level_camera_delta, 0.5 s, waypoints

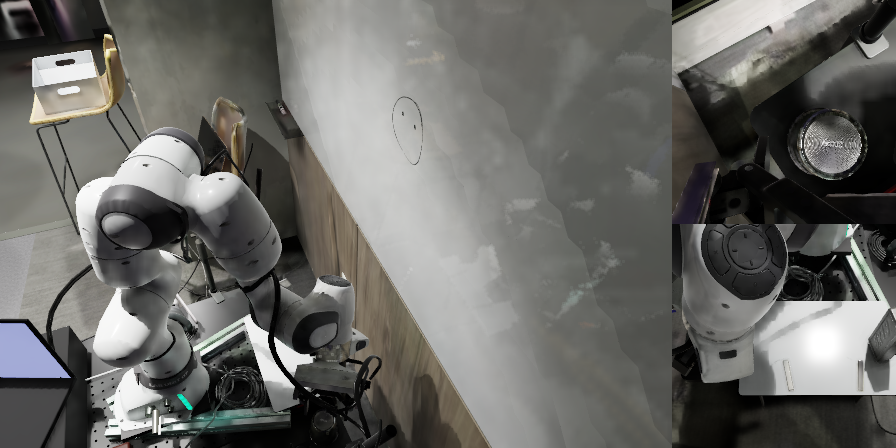R -24 1022 467, -6 91 -42, -99 0 15, 89. Camera 1107, 0 67 74, 100 0 0

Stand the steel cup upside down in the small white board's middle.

R498511501500500500500
